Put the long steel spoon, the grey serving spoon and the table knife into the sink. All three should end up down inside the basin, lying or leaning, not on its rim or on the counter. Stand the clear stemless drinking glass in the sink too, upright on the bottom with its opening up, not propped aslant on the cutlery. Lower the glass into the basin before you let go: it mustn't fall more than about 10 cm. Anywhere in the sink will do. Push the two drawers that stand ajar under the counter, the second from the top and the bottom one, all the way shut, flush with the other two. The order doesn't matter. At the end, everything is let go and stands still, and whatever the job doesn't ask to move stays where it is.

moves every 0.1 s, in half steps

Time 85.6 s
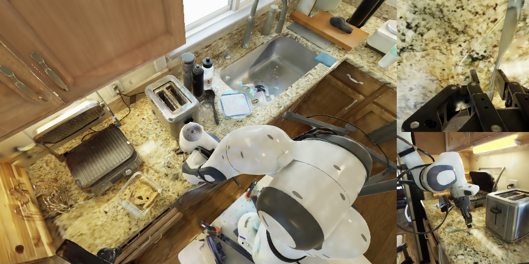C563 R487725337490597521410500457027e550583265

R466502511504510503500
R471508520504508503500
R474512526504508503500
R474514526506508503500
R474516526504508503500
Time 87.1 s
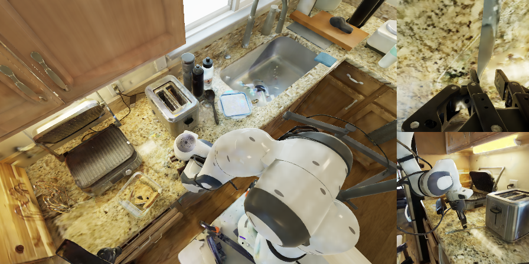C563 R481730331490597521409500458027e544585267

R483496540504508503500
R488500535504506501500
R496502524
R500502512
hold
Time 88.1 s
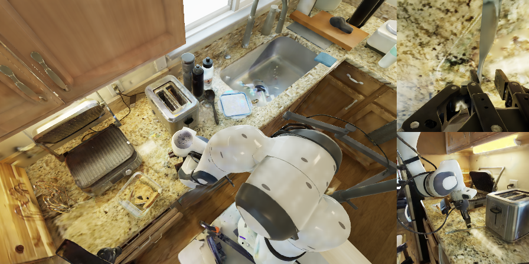C563 R479731337490597523408500461027e541586269

R503494496
R503494496
R501494496
R501494496
R501496494
R503496494
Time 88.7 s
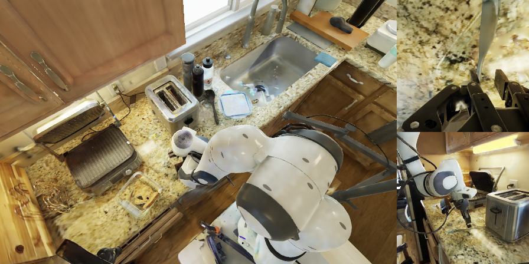C563 R479730337490597524408500461027e541586269

R503500494
R505500495
R505502495
R503502496
hold
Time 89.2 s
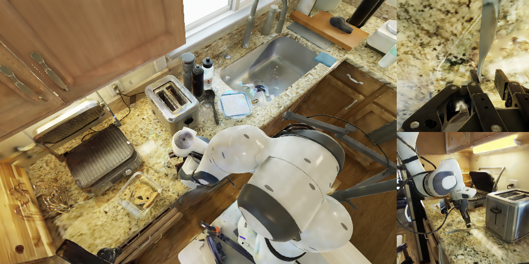C563 R479730336490597523408500461027e542586269

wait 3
R500506500
R500512500
R500518498
R500522500
R498520502
R495524503
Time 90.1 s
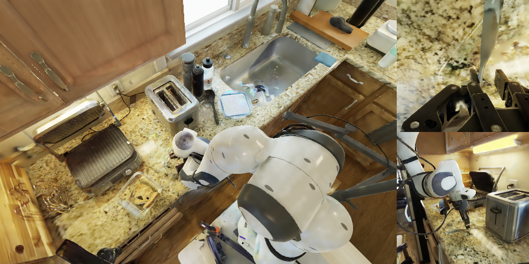C563 R480731335490597523408500461027e542586269

R495528505
R495530507
R493530507
R492530509
R492528509
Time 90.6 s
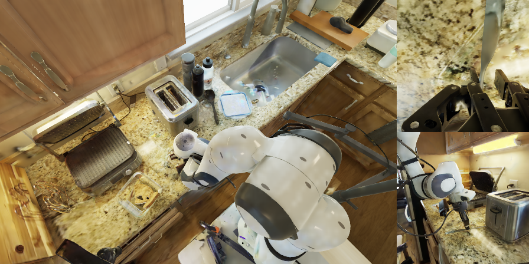C563 R481733335490597523408500461027e541586269

R492528509
R492526509
R492524509
R492522509
R492520509
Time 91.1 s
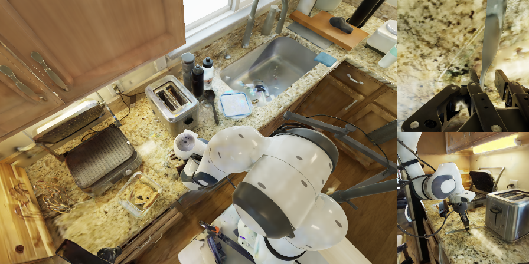C563 R481734335490597523408500461027e540587270

R491520509
R492518509
R492514509
R492508509
R500500500
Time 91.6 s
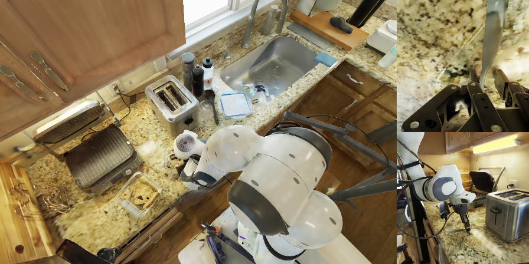C563 R480735335489597524408500461027e538588271

R500500500
hold
hold
hold
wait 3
R500500498498502500473
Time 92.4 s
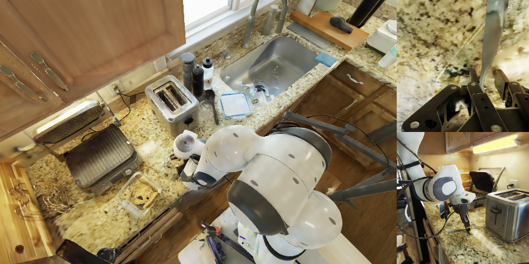C563 R480735335490597524408500461027e538588271

R500500498498502500473
R500500498498502500474
R503502496498502500483
R503502496498502500483
R503502496498502500483
hold
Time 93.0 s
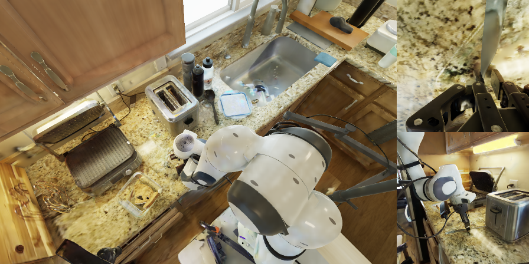C563 R480735336490597524408500461017e538588271

hold
hold
hold
R503488494498496500490
R503476492
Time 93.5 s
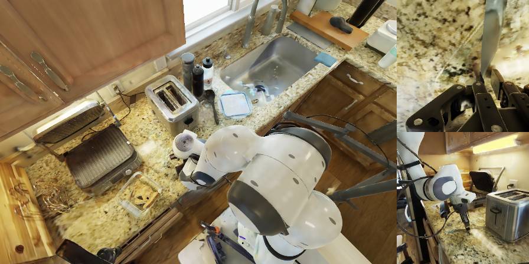C563 R479735335490597523407499462017e538587270

R506456485500492500490
R511436480500492500490
R517408470502492502490
R524386463501492506490
R530372452501492508490
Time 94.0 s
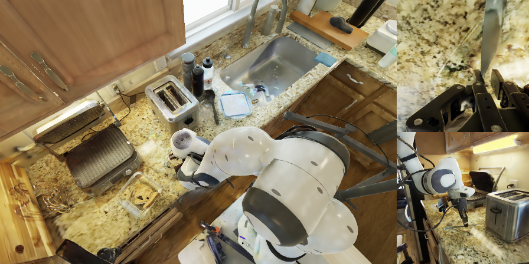C563 R480730333492597521407501463017e544585267

R535366445503492509490
R530396454503492509490
R521428467503492507490
R517460480505492507490
R511480492505492505490
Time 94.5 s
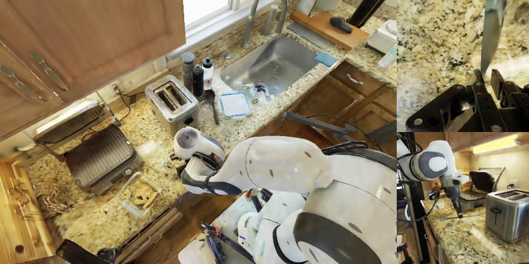C563 R484715326490598520407498463017e561581257

R509486497506492503490
R504484501506492503490
R502482502505492505490
R502482502503494505490
R504488501
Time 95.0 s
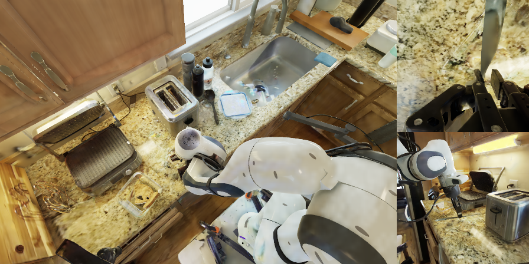C563 R484713326489597521409498459017e563581256

R506492501
R504498503
hold
R500504502
R498504502
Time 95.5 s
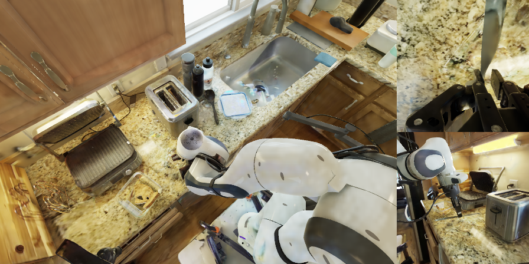C563 R485713326488597521409498459017e565581255

R498504502
R496504501
R496504501
R496504501
R496504501
R496504501
R496504501
R496504501
R496504501
R496502501
R496502501
R496500501
R495498503
R497498504
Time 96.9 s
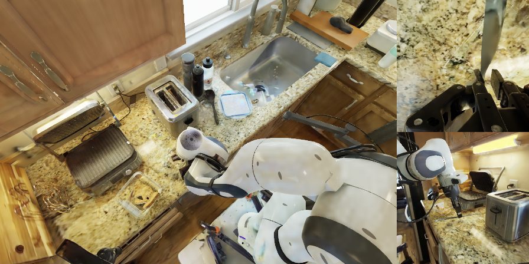C563 R485713326488597521409498459017e564581256

hold
hold
hold
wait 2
R530496505489498494490
R559490513475496490490
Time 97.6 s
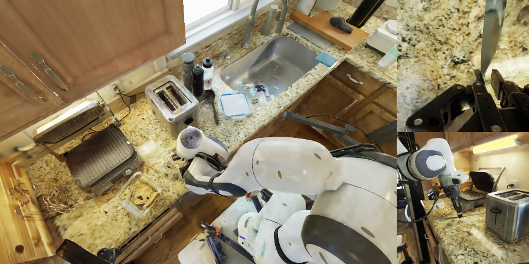C563 R486713327489598519409498459017e564581256

R568488515471496489490
R573478524469494489490
R575476522469494491490
R577474523467492491490
R553478512475494494490
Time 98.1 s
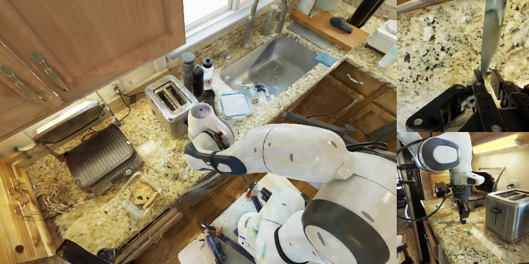C563 R502711334498600500410498456017e567581259

R549480522479494495490
R552486531479492495490
R564488543477492492490
R553492539481494495490
R553494549488484496490
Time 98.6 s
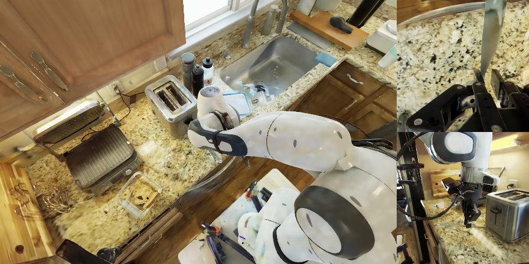C563 R511708339501599490412496453017e566581261

R552496553494474499490
R556494554496470501490
R561492560496470501490
R562490567498472502490
R562490571498474502490
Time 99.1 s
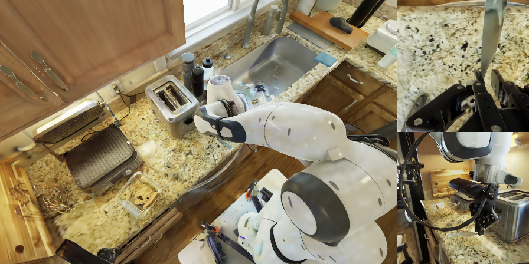C563 R523707353503599490423496436017e562582265

R546494556496480501490
R546494556496480501490
R545496560496480501490
R552494569496478501490
R546496556496482501490
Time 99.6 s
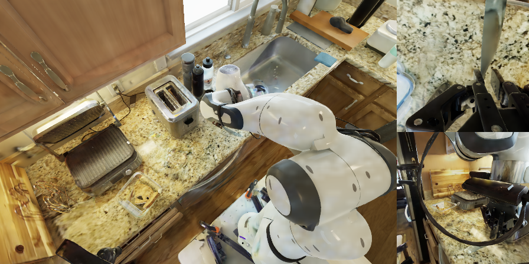C563 R531706364504600491432496427017e558583269

R547496558496482501490
R547496562496480501490
R552496569496478501490
R545496558496482501490
R547498560496482501490
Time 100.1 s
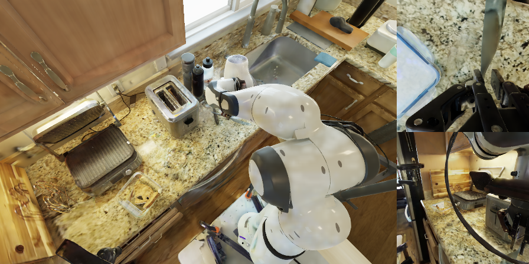C563 R541705377505600493444497417017e551586276

R546498564496480501490
R551498571495476503490
R543500560495480503490
R545502562495480503490
R544502566497478504490
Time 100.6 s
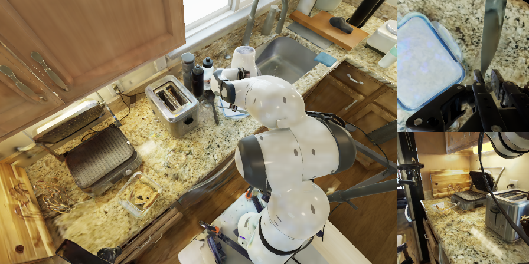C563 R550704389506600494456497410017e546590284

R547502574497476504490
R537502561495480503490
R538504565497482504490
R540506569499482504490
R544506578503480505490
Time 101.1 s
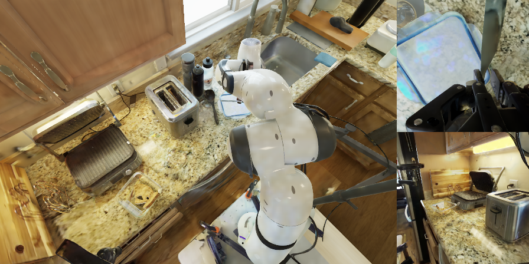C563 R558704402507600497469499405017e544596292

R537508563501484504490
R538508567506486503490
R537510573508486503490
R541508584512486504490
R537508573510490504490
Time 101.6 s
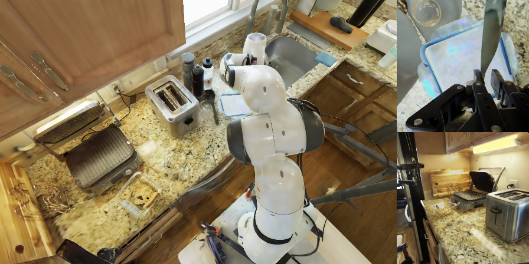C563 R565704415508600503479505402017e544602300

R541512575512490504490
R540514581514488504490
R542514590516484503490
R537514575514488504490
R538514577514488504490
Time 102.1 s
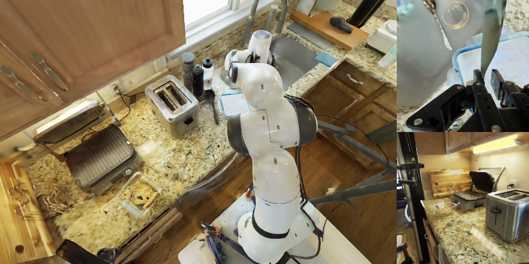C563 R572705429508599512488513402017e546608307

R539514583515486505490
R542514592518484503490
R536514577514488502490
R538522579516488503490
R539526583518484503490
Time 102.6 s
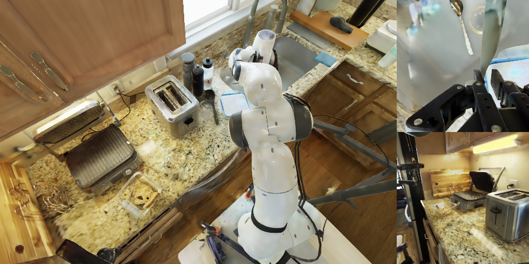C563 R578707442508597522497522403017e549615314

R542532592522482503490
R539528575517486505490
R540540569514484500490
R538550567513480496490
R534556566513480494490
